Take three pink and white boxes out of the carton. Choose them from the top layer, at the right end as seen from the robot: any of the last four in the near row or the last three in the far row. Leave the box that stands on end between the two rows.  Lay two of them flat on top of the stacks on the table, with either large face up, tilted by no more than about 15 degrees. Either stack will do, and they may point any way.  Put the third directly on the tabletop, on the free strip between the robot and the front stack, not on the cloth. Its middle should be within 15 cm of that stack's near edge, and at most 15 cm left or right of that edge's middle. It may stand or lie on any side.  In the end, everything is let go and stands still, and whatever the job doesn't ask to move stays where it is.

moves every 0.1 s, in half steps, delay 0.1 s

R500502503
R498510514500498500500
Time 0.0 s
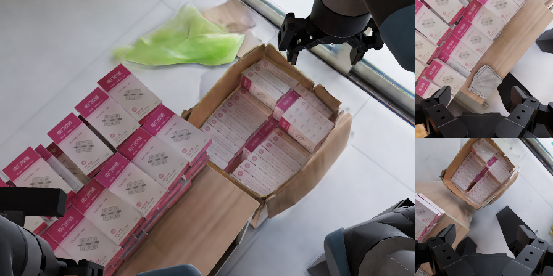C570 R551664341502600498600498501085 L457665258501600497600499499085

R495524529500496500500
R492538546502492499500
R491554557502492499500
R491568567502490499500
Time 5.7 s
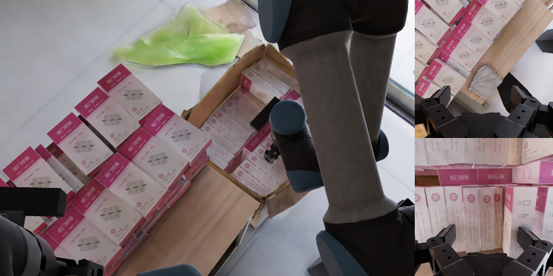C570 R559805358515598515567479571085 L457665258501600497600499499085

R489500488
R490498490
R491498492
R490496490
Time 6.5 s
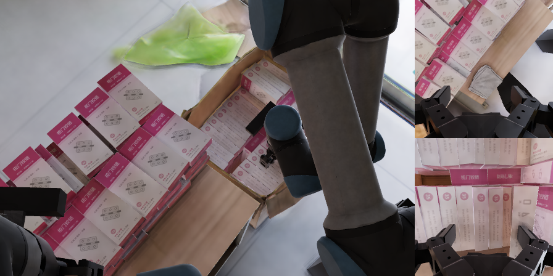C570 R556804354515598514567480571085 L457665258501600497600499499085

R493472498
R498478501
R498488501
hold
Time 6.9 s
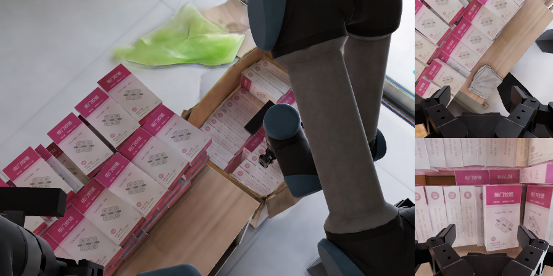C570 R555801354515598514567480571085 L457665258501600497600499499085

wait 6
R506508508501498502500
R512514516503496500500
R517520520503494500500
R512516513
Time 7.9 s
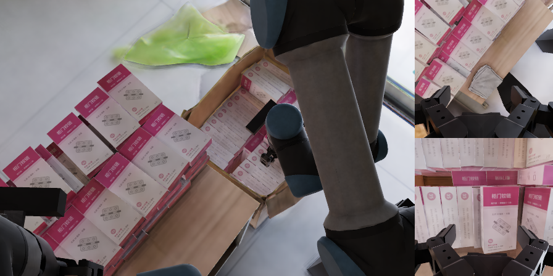C570 R557802356514598516566479572085 L457665258501600497600499499085

R512518513
R512520516502500499500
R512520516
R512520513
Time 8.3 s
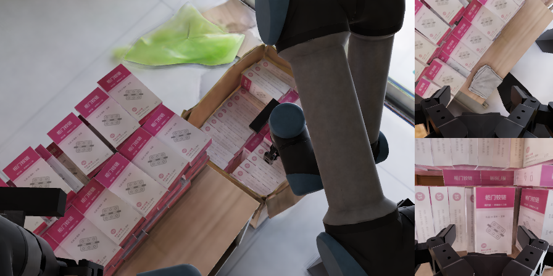C570 R559805358514597517565478573085 L457665258501600497600499499085

R511518512
R511520512
R507518510
R506518508
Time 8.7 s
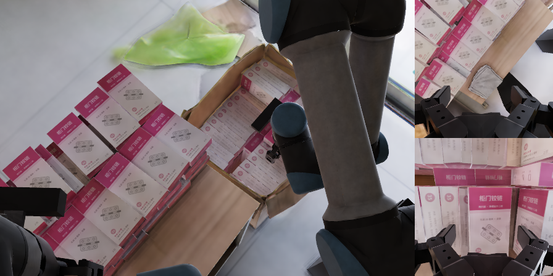C570 R560808360514597517565478573085 L457665258501600497600499499085

R505518506
R504514505
R502514503
R502514503
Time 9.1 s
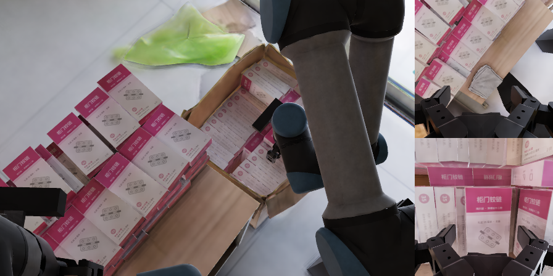C570 R561810361514597517565478573085 L457665258501600497600499499085

R502516503
R502514503
R501512502
R500512500497500502500
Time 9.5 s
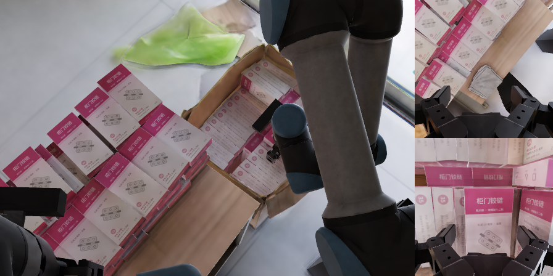C570 R561812361514597517565478573085 L457665258501600497600499499085

R500512500
R500510500495500504500
R500508500
R499506498495500504495
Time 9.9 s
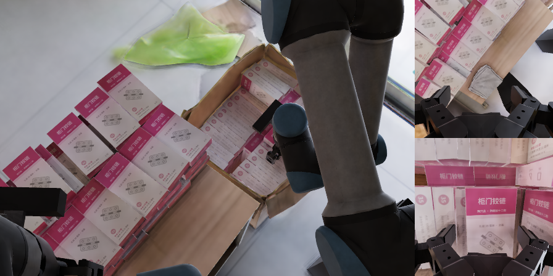C570 R561813361513598515565480573085 L457665258501600497600499499085

R499506498495500506495
R496506498492500509495
R496504498492500509500
R498504497492500506500
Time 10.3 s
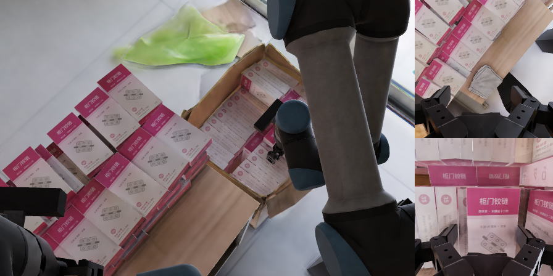C570 R560814360509599510566487574080 L457665258501600497600499499085

R499502498492500506494
R498502497492500509494
R496502498490500510495
R498502497490500510500
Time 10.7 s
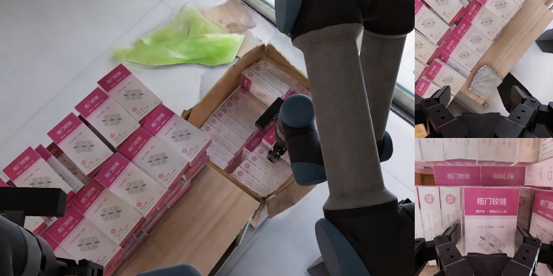C570 R559814359505600506566493575074 L457665258501600497600499499085

R496502498489500508500
R497500500495500506460
R498500501497500502460
R502500503500500500460
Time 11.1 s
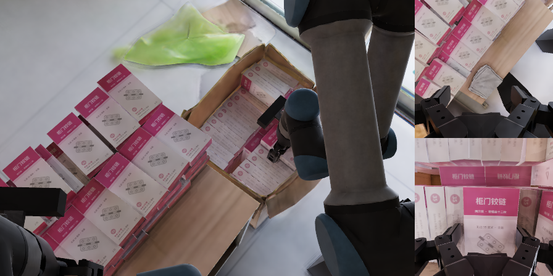C570 R559814359500600501566500575058 L457665258501600497600499499085

R501502502500500500460
R501502502500500500460
R500502500500502500460
R502502499500502500460
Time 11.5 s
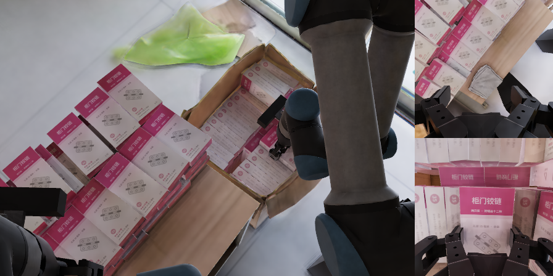C570 R559815359500600500566500575055 L457665258501600497600499499085

hold
hold
hold
hold
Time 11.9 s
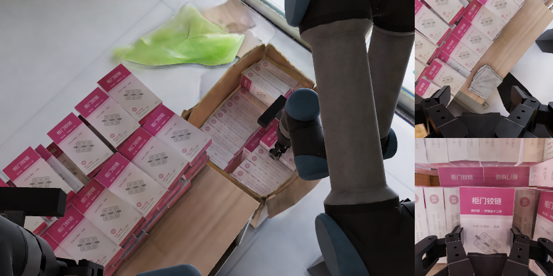C570 R559815359500600501567499575055 L457665258501600497600499499085

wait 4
R500476500
R500452500
R501418502
R500402503
R500380503
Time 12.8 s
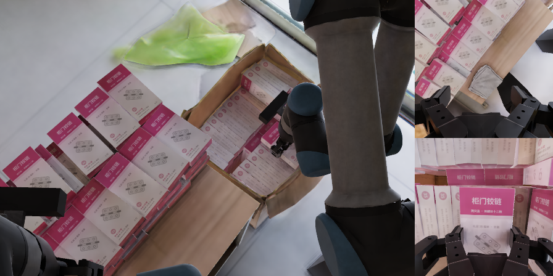C570 R559803358500600500567500574054 L457665258501600497600499499085

R498372504
R494366505
R489368506
R471372505
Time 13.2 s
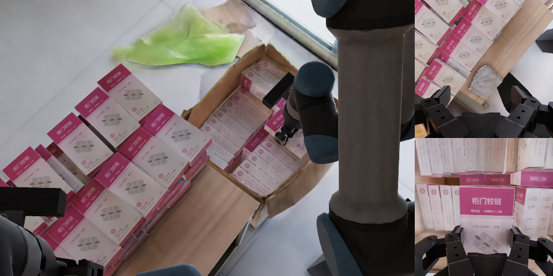C570 R558779359500600500567500574055 L457665258501600497600499499085

R456376505500498500490
R430386508
R417394510
R404404510503498500490
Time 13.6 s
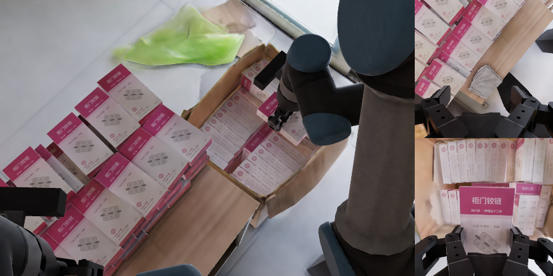C570 R548759359500600499566500575054 L457665258501600497600499499085

R403408511
R398412512
R398412512501498502490
R397410510
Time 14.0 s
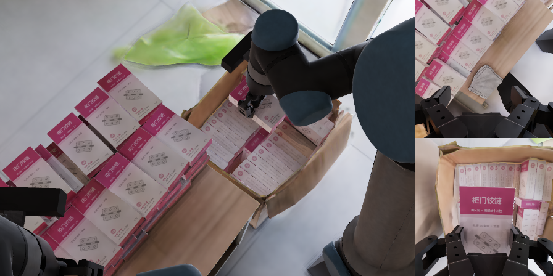C570 R530743361500600500566500575054 L457665258501600497600499499085

R397410510501496502490
R397410510
R397410510
R397408510
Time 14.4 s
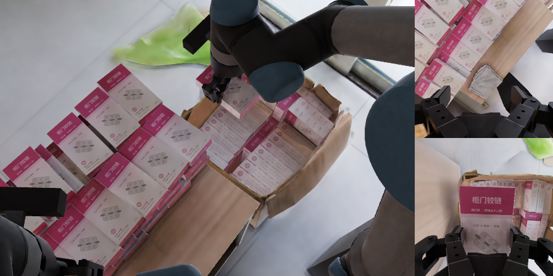C570 R512728363500600499565500576055 L457665258501600497600499499085

R396408508500498500490
R398408507
R398410507
R405418507
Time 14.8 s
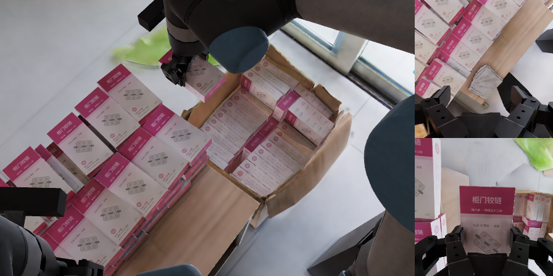C570 R494711364501600499564500577055 L457665258501600497600499499085

R412424506
R447454503
R476478501
R496498498
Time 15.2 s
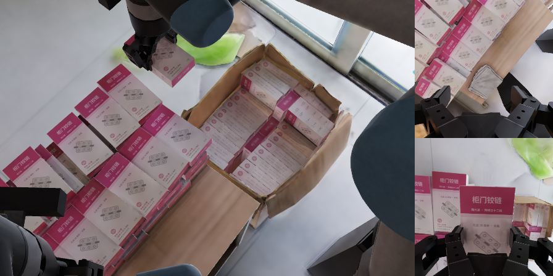C570 R483702365501600499564500577055 L457665258501600497600499499085

R496498498
R496498498
R497496500
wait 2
R461510475501498502490
R379542413
R313572348
R330570348
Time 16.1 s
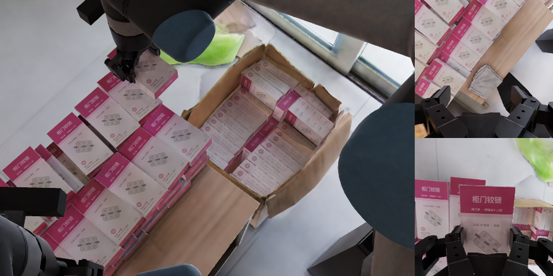C570 R465709352500600500563500577055 L457665258501600497600499499085

R412538414
R477510477
hold
hold
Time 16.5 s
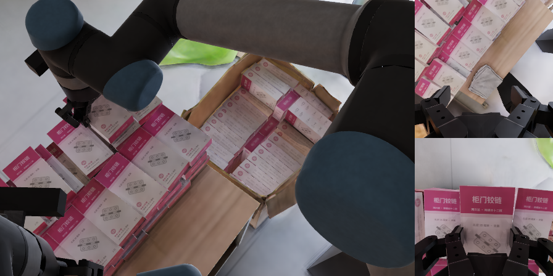C570 R454713341500600500563500577055 L457665258501600497600499499085

hold
R501502502
R501504502
R501506502
R501508502
R503510500
R503510500
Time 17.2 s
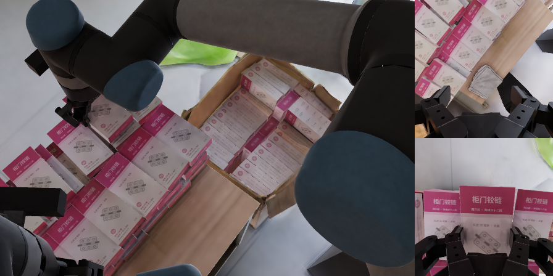C570 R453714341499600500563500577055 L457665258501600497600499499085

R503510498
R502510499
R502510499
R502508499
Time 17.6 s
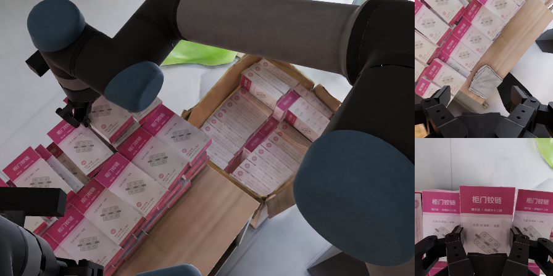C570 R454715341499600500563500577055 L457665258501600497600499499085

R502508499
R503508498
R503508498
R503508498
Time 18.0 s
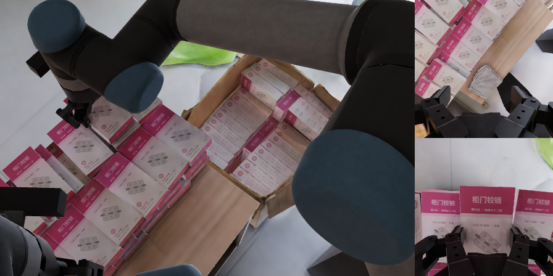C570 R454715341499600500563500577055 L457665258501600497600499499085

R502508499
R502510499
R502508499
R502506499
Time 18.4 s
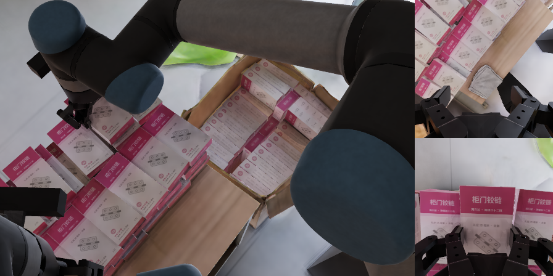C570 R454716341499600500563500577055 L457665258501600497600499499085

R502506499
R502508499
R502508499
R502506499
